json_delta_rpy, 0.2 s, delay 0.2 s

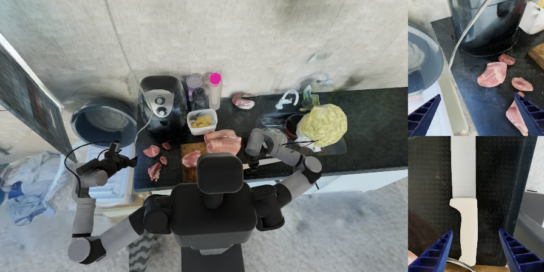R 288 -251 50, 2 -14 -99, -99 -16 0, 65. L 343 410 182, 75 -32 -58, -39 -92 0, 103. Camera -192 38 1222, 51 -3 -86, -6 -100 -1

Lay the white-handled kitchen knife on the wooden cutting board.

{"right": {"position": {"x": 1.4, "y": 0.3, "z": -15.6}, "rotation": {"roll": 0.2, "pitch": 0.0, "yaw": 0.0}, "grip": 0.58}}
